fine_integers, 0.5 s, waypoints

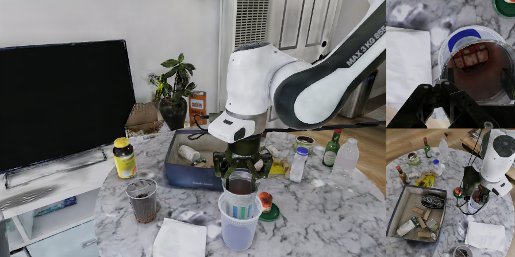R 514 213 195, 1 0 -100, -76 -65 0, 61. Camera 262 617 595, 64 -62 -45, -70 -71 -2
51442,21294,19460,-28485,13190,-73,6083

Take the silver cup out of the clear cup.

46528,18922,30943,-28549,13189,-277,6133
